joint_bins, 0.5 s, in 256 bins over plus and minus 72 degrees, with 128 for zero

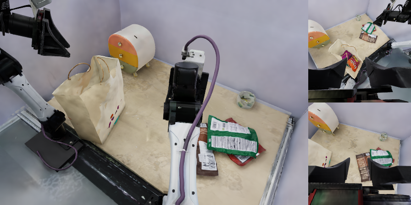R joints 29 57 69 -32 9 4, 293 -166 343, 88 32 -36, 34 -94 0, 61. L joints -79 62 123 -91 -35 -25, 116 186 468, 71 -57 -41, -59 -80 11, 60. Camera -184 -364 819, 56 39 -73, 58 -82 0

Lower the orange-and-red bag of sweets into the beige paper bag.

128 128 128 128 128 128 173 126 128 128 127 126 127 175
